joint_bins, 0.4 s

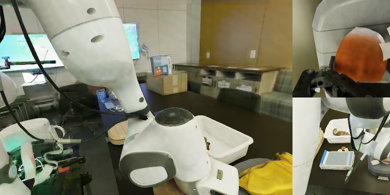R joints -39 37 11 -129 -5 182 -16, 535 -252 101, 29 -5 -96, 18 98 0, 85. Camera 299 -452 546, 34 89 -29, 92 -38 -7

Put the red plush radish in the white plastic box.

128 128 128 128 126 128 129 73
